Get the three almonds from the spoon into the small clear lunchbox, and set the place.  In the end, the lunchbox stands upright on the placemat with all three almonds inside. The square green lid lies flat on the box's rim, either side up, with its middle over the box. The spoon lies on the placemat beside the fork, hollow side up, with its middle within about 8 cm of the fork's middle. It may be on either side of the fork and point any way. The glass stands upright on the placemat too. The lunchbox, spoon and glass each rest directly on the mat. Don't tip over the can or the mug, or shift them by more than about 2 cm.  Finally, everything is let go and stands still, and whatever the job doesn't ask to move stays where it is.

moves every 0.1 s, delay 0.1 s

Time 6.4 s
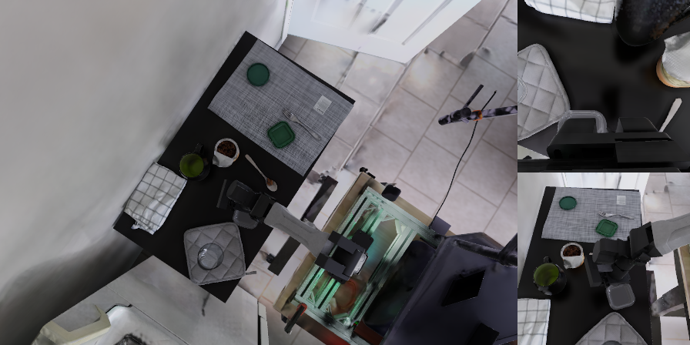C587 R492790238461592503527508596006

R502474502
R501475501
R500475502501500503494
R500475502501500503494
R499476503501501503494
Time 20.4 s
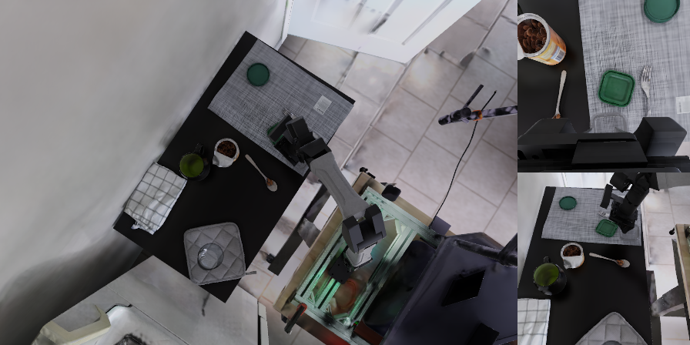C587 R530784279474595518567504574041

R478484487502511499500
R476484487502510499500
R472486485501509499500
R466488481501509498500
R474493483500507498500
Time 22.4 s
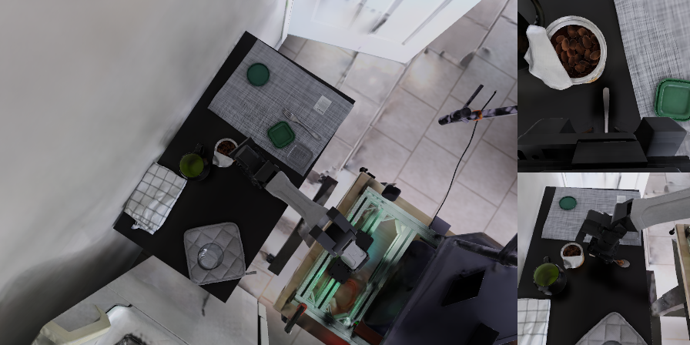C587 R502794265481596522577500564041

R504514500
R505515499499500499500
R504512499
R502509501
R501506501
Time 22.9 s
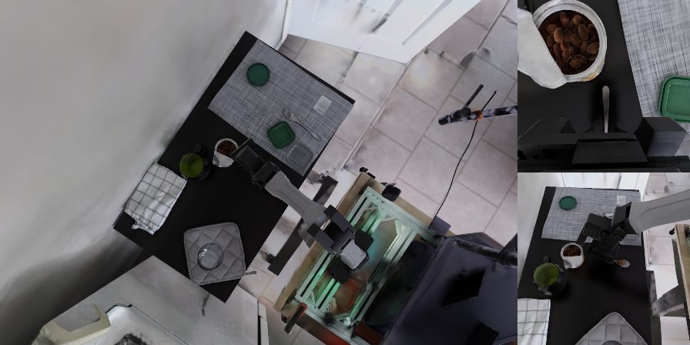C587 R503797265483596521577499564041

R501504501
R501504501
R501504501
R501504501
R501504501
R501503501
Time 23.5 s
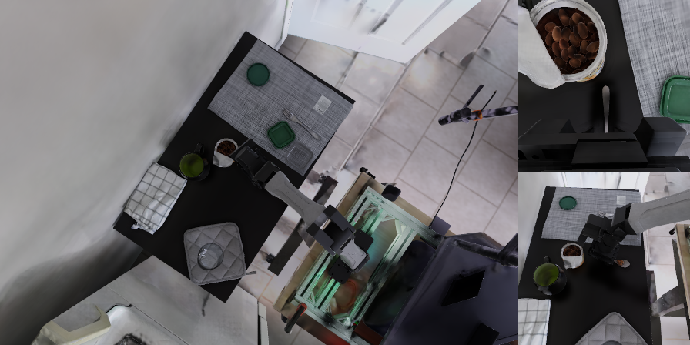C587 R503798265483596521577499564041

R501503501
R501503501
R501503501
R501503501
R501502501
R501503501
R501502501
R501503501
R501503501
R501503501501500501460
R501503501501500501460
R501503499500500500473
R501501496498500500494
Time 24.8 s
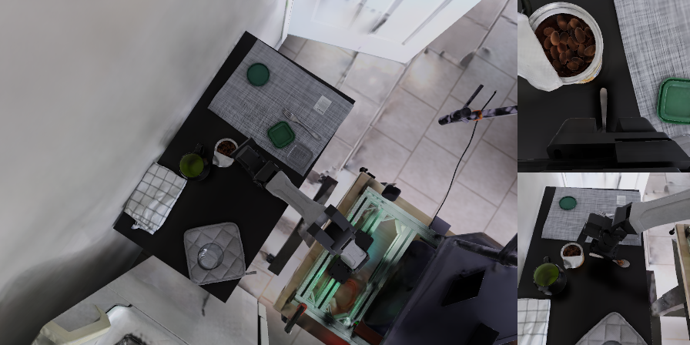C587 R503798266482595524577499564005

R501500495498500500495
R501500495498500500495
R501500495498500500495
R504493494497499499495
R507486493496499497495
R508476499496499498495
R510466505497499498495
R506462511
R501462515501499502495
R499471507
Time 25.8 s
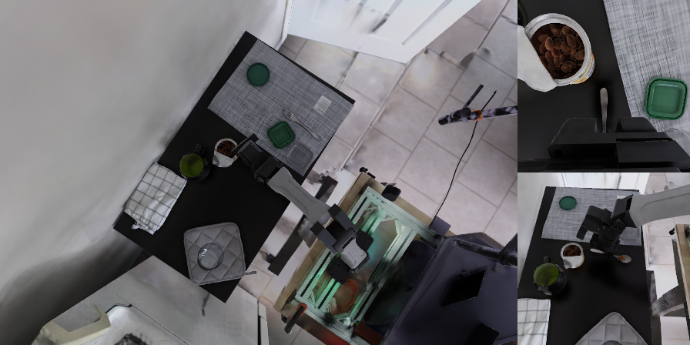C587 R505792270484596524578498563005

R500481499
R500484494
R498484495
R497484496
R497484496
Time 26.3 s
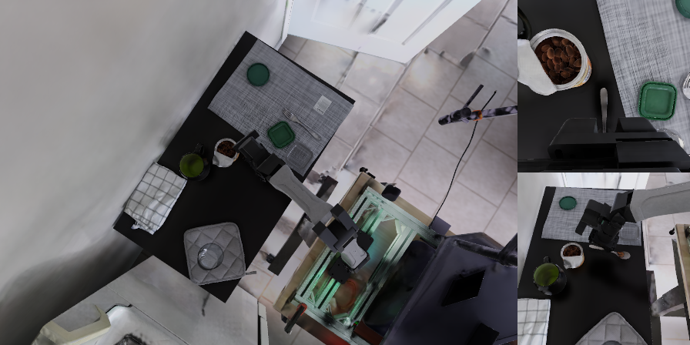C587 R506791271484596523577497563005

R496485497
R496487498
R497490498
R498492499
R498493500
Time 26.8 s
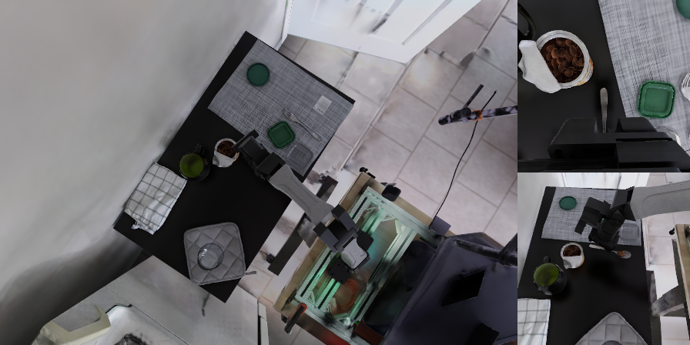C587 R506789270484596521577498564005

R498493501
R498493502
R498495502
R499498502
hold
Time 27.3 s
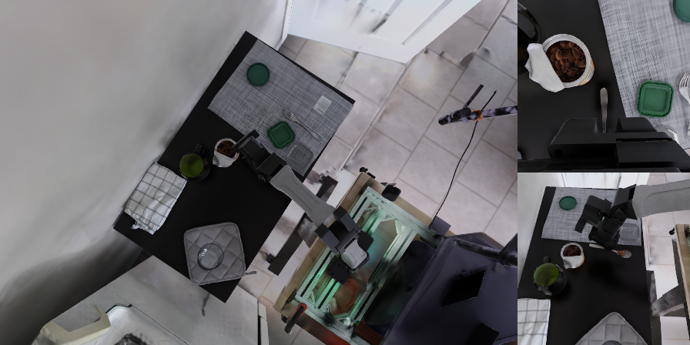C587 R506787270483596522577499564005

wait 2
R500495508504500503495
R501489516507499506495
R506477526513498511495
R512470535517498515495
R519468543520499517495
R520468549522499518495
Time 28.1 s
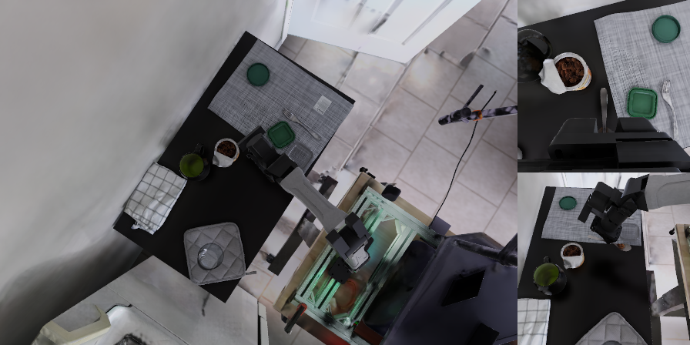C587 R510777278471589534576500565005

R518478548521498517495
R516487546520497516495
R512494540517496514495
R514498538518498514495
R517497538521499516495
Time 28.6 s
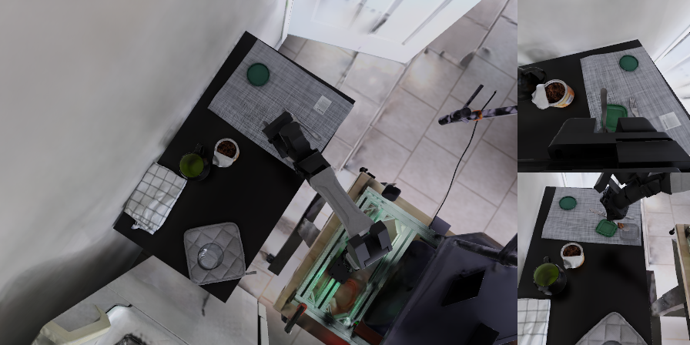C587 R519770294457573552577500564005

R514493524523500518495
R509487513525499519495
R501481504527498520495
R497476501528498521495
R498476500528499521495
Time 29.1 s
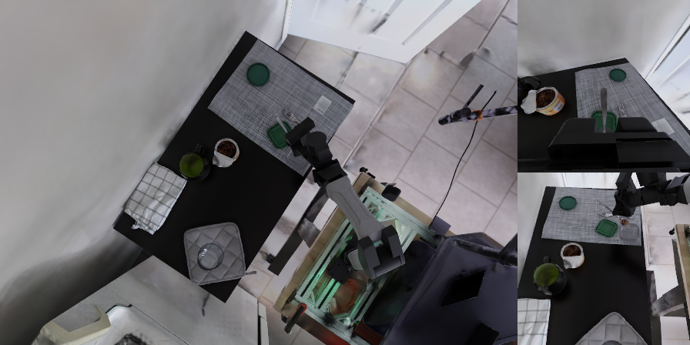C587 R526770296445550567577499564005

R502477498527500521495
R506479497525500521495
R507479495524500521495
R508477493524500520495
R507478491523500519495
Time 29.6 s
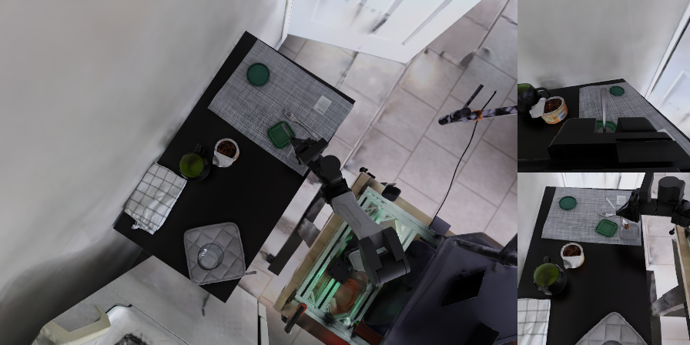C587 R529767292438519576577498564005

R507488490519500517495
R508500489515500514495
R508513490507500510495
R508518490502500507495
R505512493501500505495
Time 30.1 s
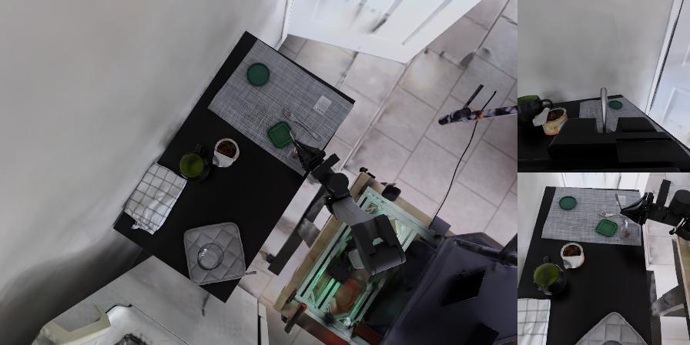C587 R531765290437498577578498563005

R504511493500500503495
R503512494
R503515494497500502495
R503518494496500501495
R503519493495500501495
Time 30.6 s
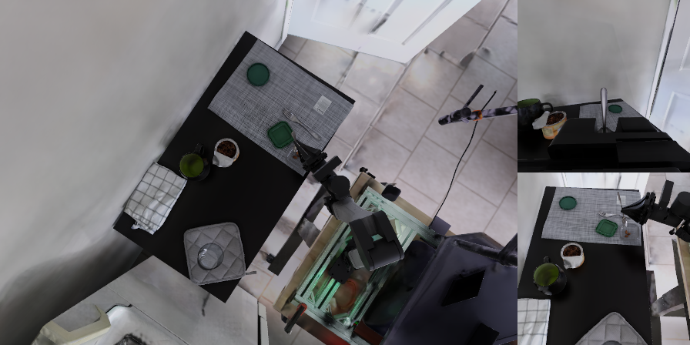C587 R531763290437493577577498563005

R503526495489500497495
R502527497485501493495
R500521501482501490495
R497514503480501487495
R495498508483501486495
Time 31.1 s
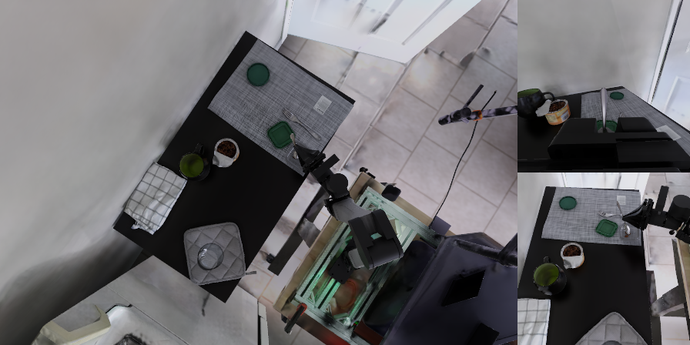C587 R532773288437511577578504563005

R495493509484501484495
R495498505481500482495
R497505502478501480495
R502509501477500479495
R506510500477498478495
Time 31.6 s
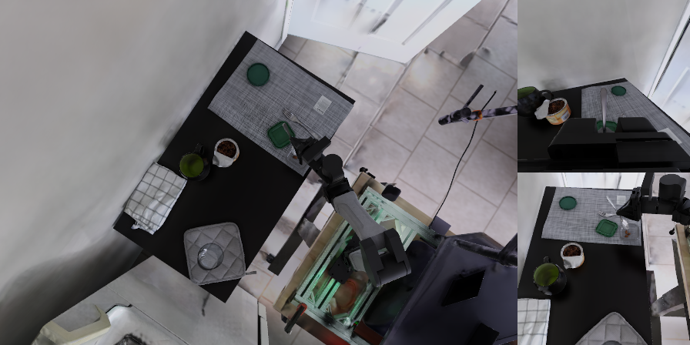C587 R527767293438532571576504565005

R515513502477497477495
R522519504476496476495
R528530504474495474495
R534538502471495474495
R535540499471493474495
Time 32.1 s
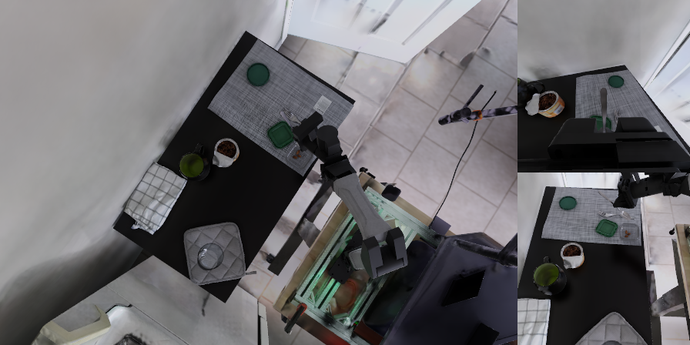C587 R532767302446559560575501567005

R533537498472492475495
R533537499473491475495
R534537501474491475495
R528528494480494480495
R529529494481495481495
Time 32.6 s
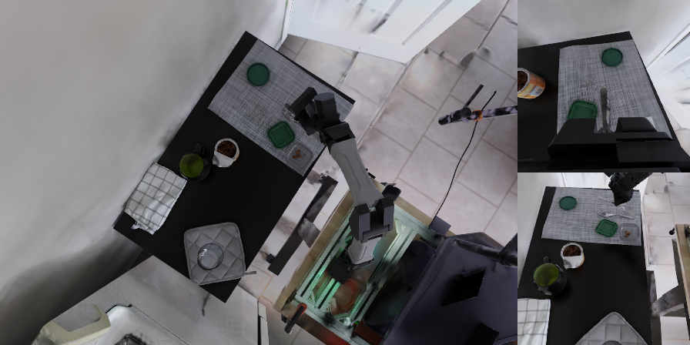C587 R540779311458582538569502572005

R530528497482495482495
R525523504486496484495
R524524504490497486495
R521522499491498487495
R516518503494497489495
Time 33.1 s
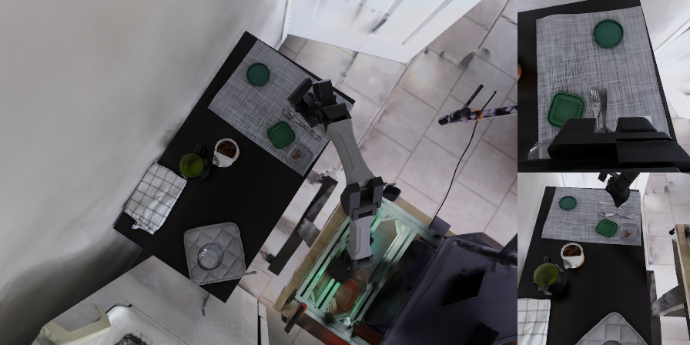C587 R545788314467591526567504574005

R514515505496498490495
R514512503496498491495
R513510500496499492495
R512510498497499493495
R511510495497499494495
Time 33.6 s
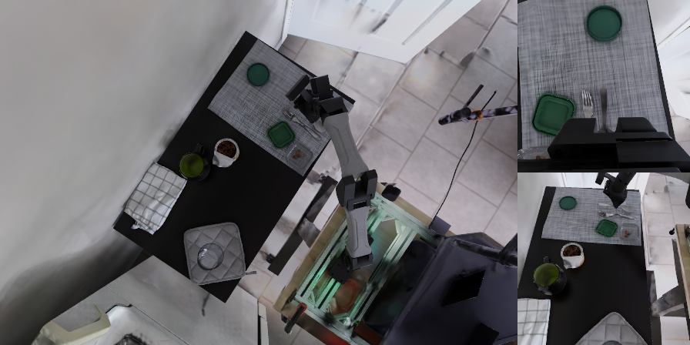C587 R546793318470592524566502575005

R510512495497499494495
R510514495497499494495
R510516495497499494495
R510515495497499494495
R510514495497499495495
R509512496498499495495
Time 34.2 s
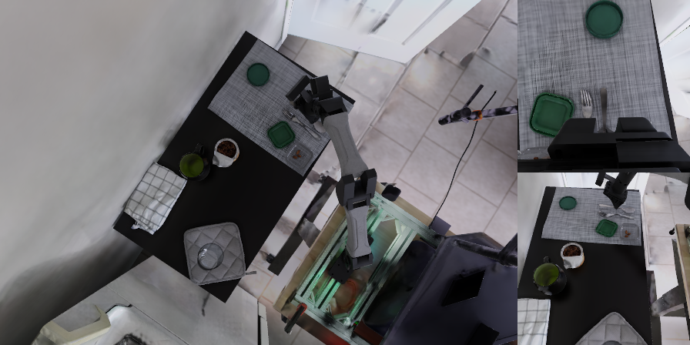C587 R546794318470592523566503575005

R509511496498500495495
R509510497498499495495
R508509498499499495495
R507508499499499495495
R506506498499500496495
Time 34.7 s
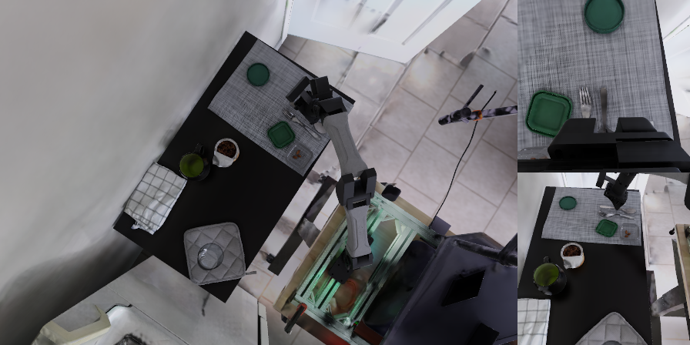C587 R548796317472593522566502575005

R504503498
R502501498
R501501498
R500501498
R499501498
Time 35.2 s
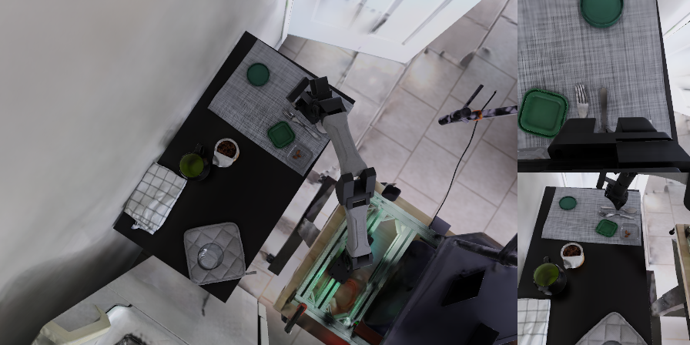C587 R549797317474594522566500575005

R499501498
R499500498
R499500498
R500500498
R500500498
R500500498
R499500498499500500526
R499500498499500500526
R499500499499500501523
R499498502
R500498503
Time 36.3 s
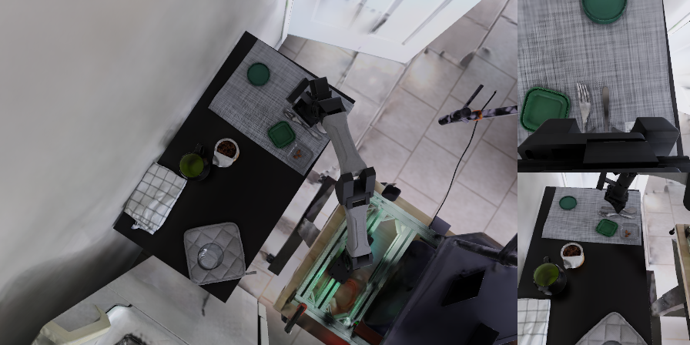C587 R549797316475595520566501575032

R500498502
R500498502
R498487503503500503500
R497476504505500506500
R487459503510506509500
R478442503515511511500
R467440496516513511500
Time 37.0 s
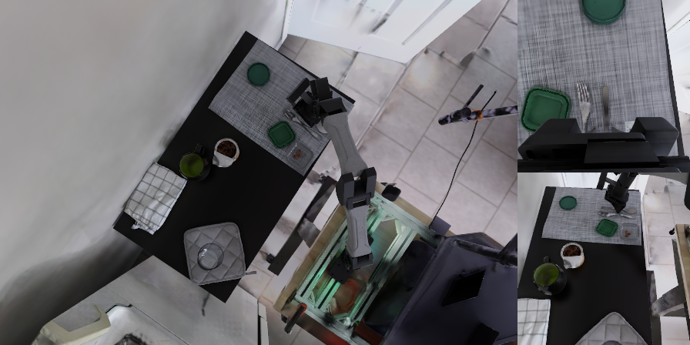C587 R549796314474594521569503572032

R456442498518513510500
R449452494518513508500
R460466497514510506500
R465474495512510505506
R467475494512511504506
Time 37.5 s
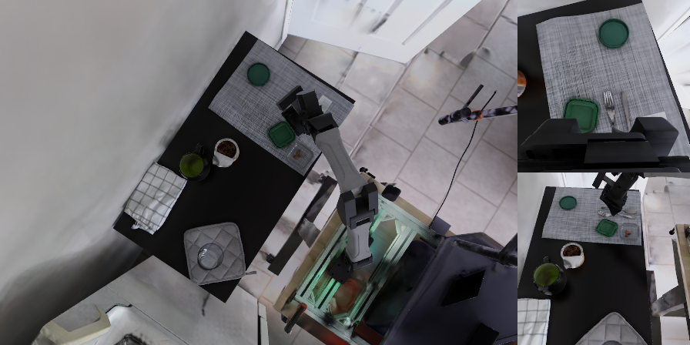C587 R534787307471590532575501566033

R467473490512513504500
R471469495512510505500
R465469494513508506500
R464473494513509506500
R461477489512510505500
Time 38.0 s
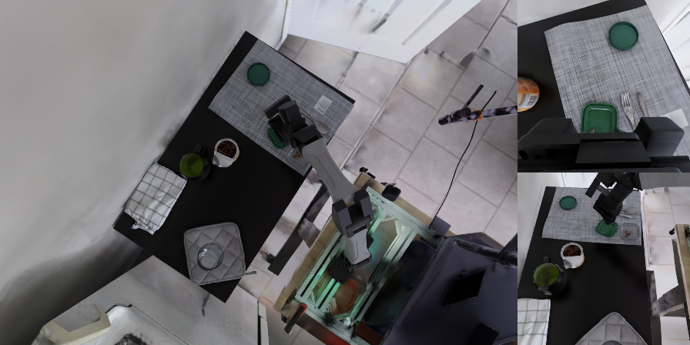C587 R524787301475589538581498558038

R469477493511508505500
R469484494511505506500
R473489496511503507500
R480488500511503506500
R488491506510503506500
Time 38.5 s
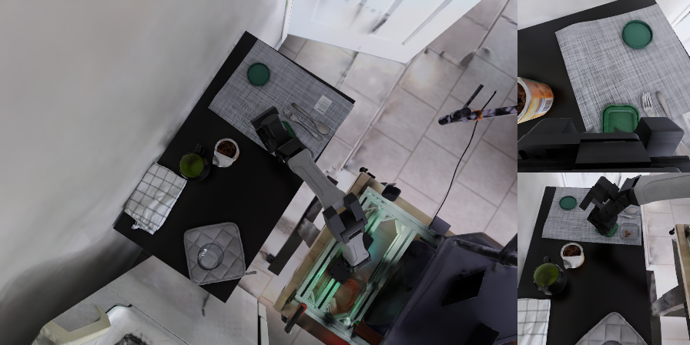C587 R515793294476588541583497555038

R490492509510502506500
R494495510509501506500
R496496509508501505500
R497496508507501504500
R496496506506500503500
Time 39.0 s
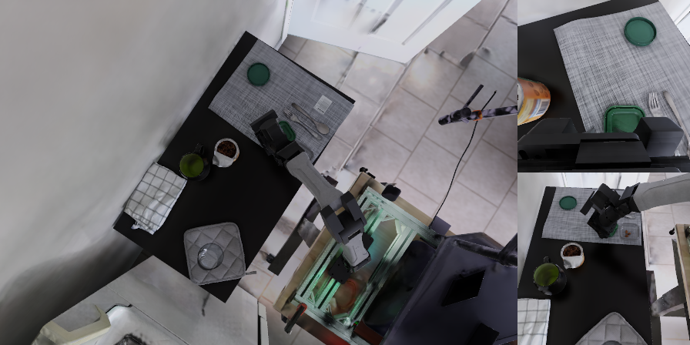C587 R514796295475586544583496555038

R498497505505501503500
R500500504504501502500
R501502503503501502500
R502503502
R502503503
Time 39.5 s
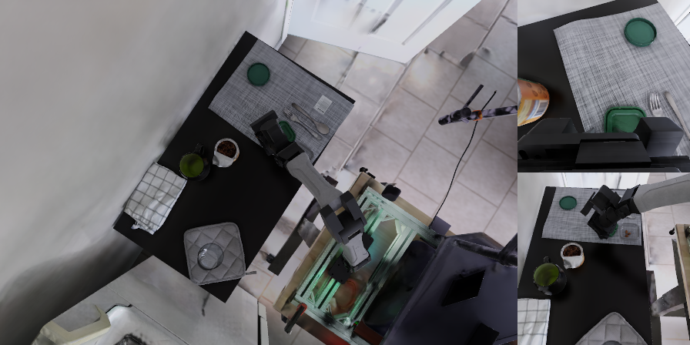C587 R513796295474586545583496555038

R502502502
R502502501
R502502500
R502502500
R503503500
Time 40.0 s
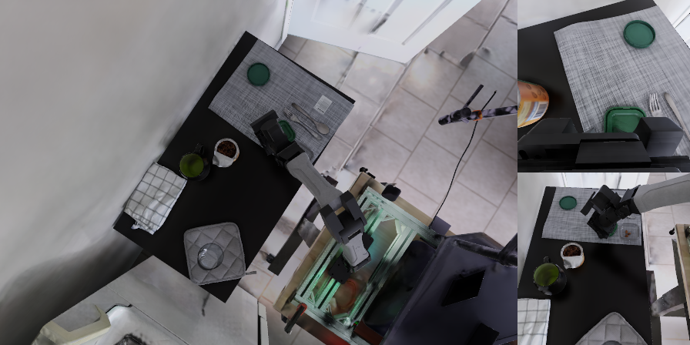C587 R513797296473585546584496555038

R503502499
R503502498
R504502497
R504502497
R503502497
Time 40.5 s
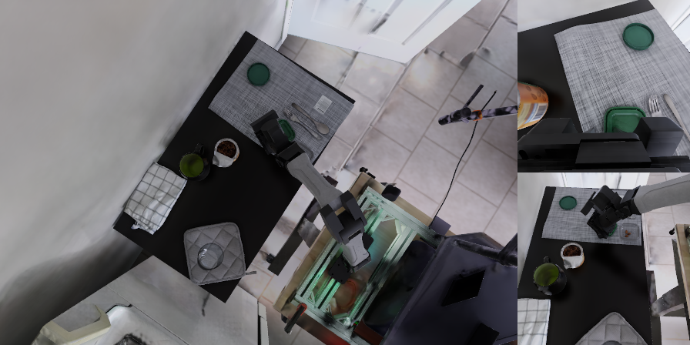C587 R513797296473584547584496555038

R504502497
R504502497
R504502497
R503502497
R503502497
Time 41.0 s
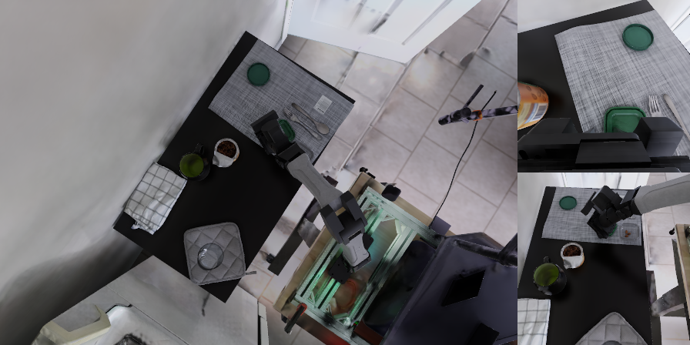C587 R513797296472583548584496555038

R504502497498500499462
R503502497498500499462
R501502495498500499476
R498503492497499499488
R499503493497499500488
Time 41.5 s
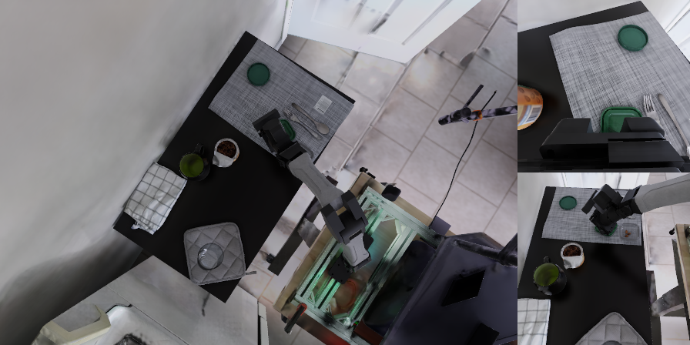C587 R515796298474583549585495553012

R499503493497499500488
R502495490496499498490
R504487487495499498490
R503473487495499498490
R501460486495499498490
R496452492499499500490
R490445500504499504490
R487447508507500506490
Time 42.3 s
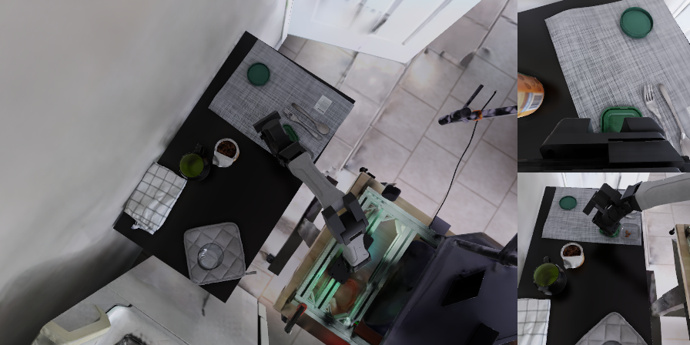C587 R518795291480589540584495554012

R486452513509500507490
R486458514509500507490
R487462513509500507490
R487462513509500507490
R487462514509500507490
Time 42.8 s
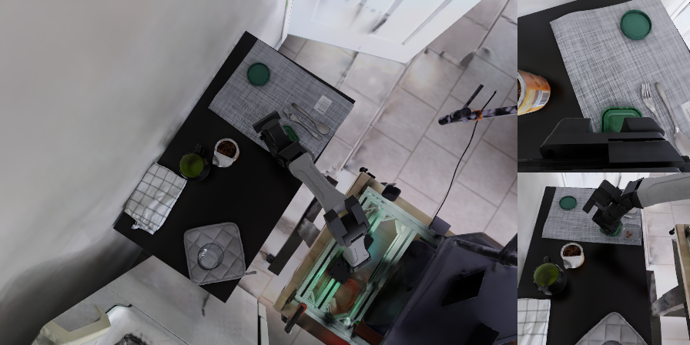C587 R517791291480589540584495554012

R487464514509500506490
R490473511507500505490
R495488505503500503490
R499503501
R500509501
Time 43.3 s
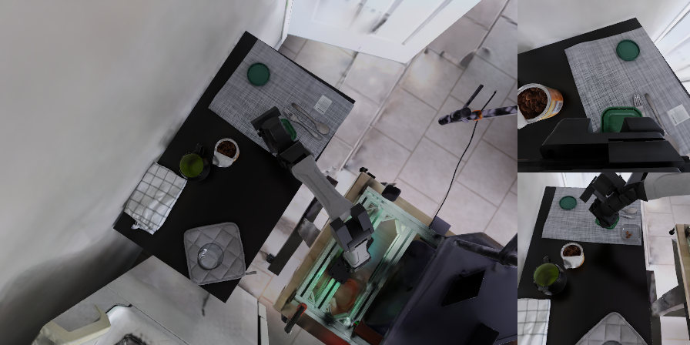C587 R514780295474584548584496553012

R500509501
R500508501
R500508501
R500508501
R501508501
R501508501
R501508500
R500507500
R501504499
R501502499
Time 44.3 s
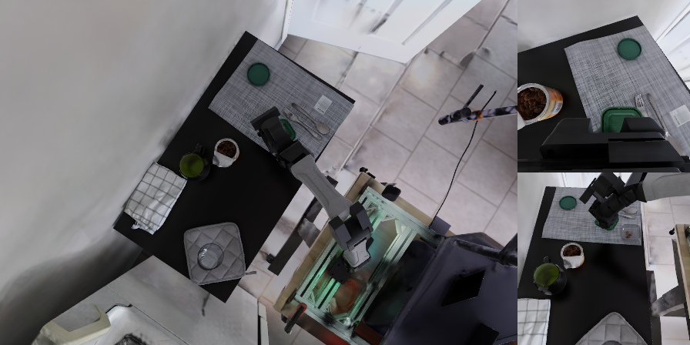C587 R514782295474584547584496554012

hold
hold
R505496492500494499490
R509492485499488498490
R517484476500482498490
R523470470501478499490
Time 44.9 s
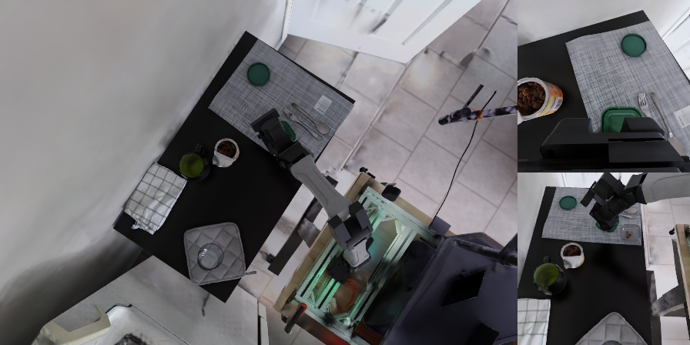C587 R515786291473587542580497560012

R522461476503481501490
R523459477505481502490
R527467471505479501490
R525479471502482499490
R525488471503483499490
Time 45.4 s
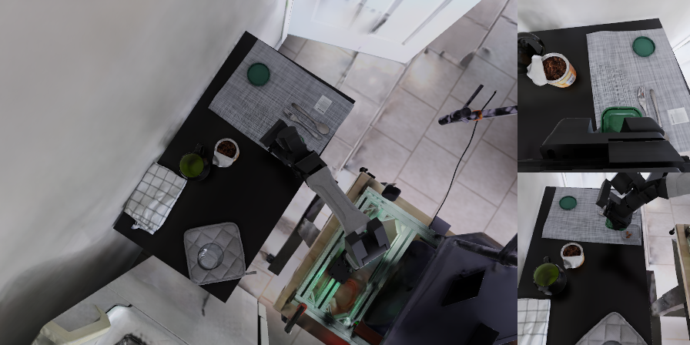C587 R524777281463585537566497575012

R526494472503484500490
R523497474503487499490
R519498482504490500490
R513498489505493501490
R510497492505495502490
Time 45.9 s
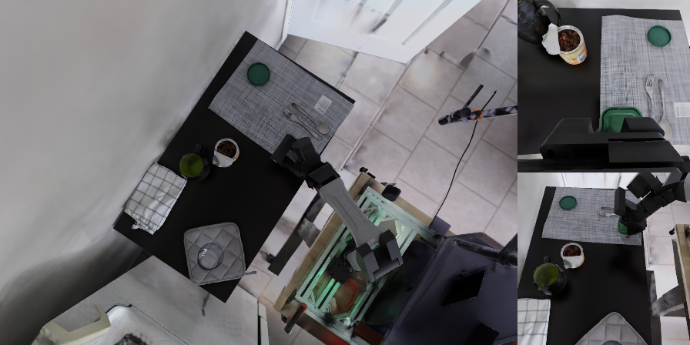C587 R532781272460587530556497583012

R507498497505496502490
R503497502506497502490
R501498503506498502490
R501499503505498502490
R501499503505498501490
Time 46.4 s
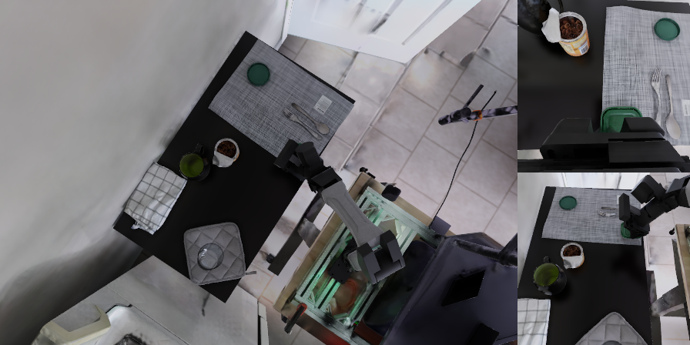C587 R534785270459586529555497584012

R501496503504498501490
R502498501503499500490
R503501499
R504504498
R505504497
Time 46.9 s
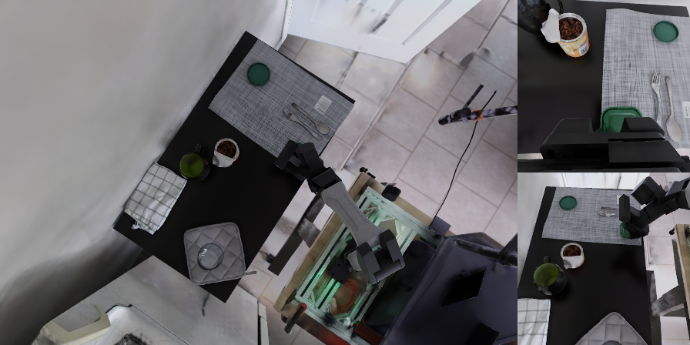C587 R534786270458586531554497584012

R504501499
R503499500
R503498500
R503498500
R503498499
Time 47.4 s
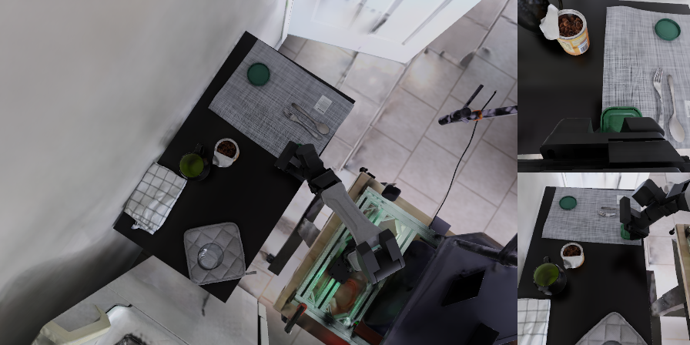C587 R534787270458585531554496584012

R503498499
R503498499
R503497499
R503497499
R503497499
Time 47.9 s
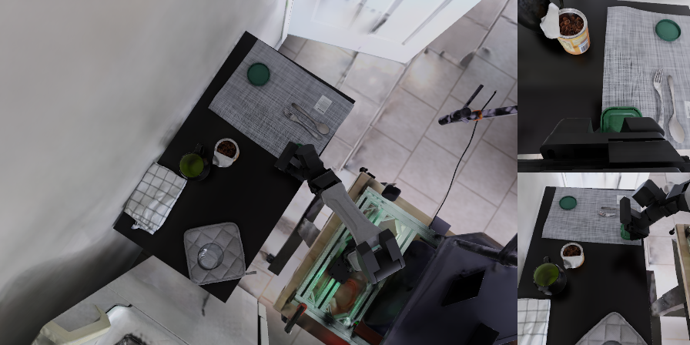C587 R534788270458585531553496585012

R502497499
R502497500
R501497500
R501497500
hold
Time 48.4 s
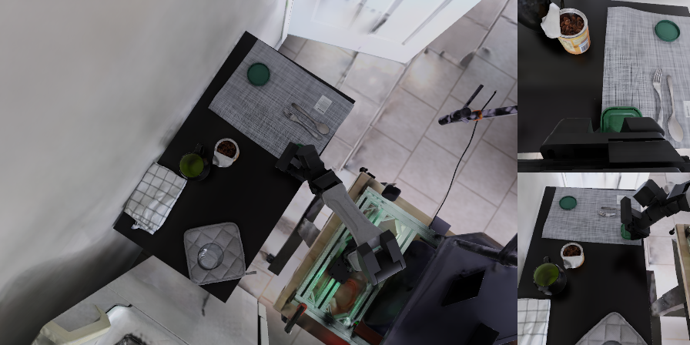C587 R534787270458585532553495584012

hold
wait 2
R501500500499500499519
R501500500499500499519
R500500501499500500518
R499499502
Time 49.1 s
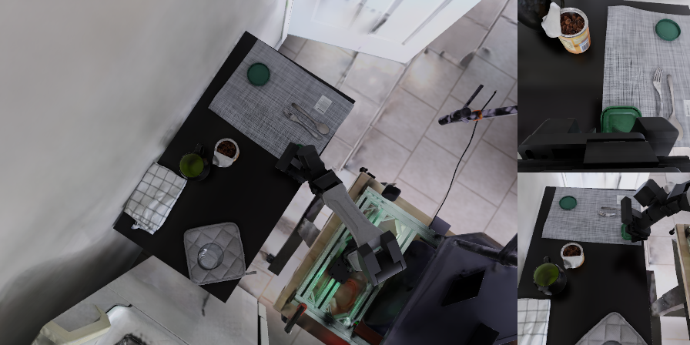C587 R535787269458586531553496584031

R499499503
R498499503
R498499503
R499489500
R500480496499500502500
R490468488502501503500
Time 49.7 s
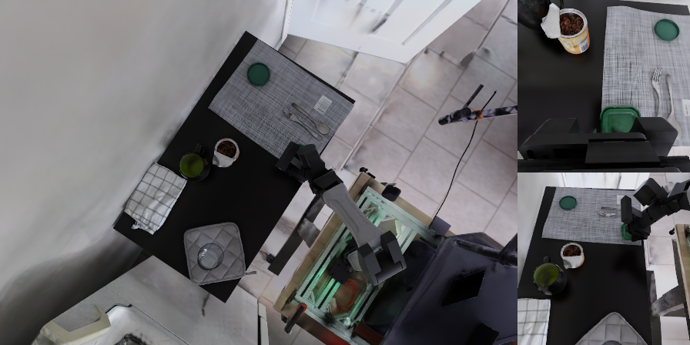C587 R535786270459586530554496584031

R478458481505502504500
R468464474505501503500
R463477469503500501500
R467490467501501499500
R482499477499504498500
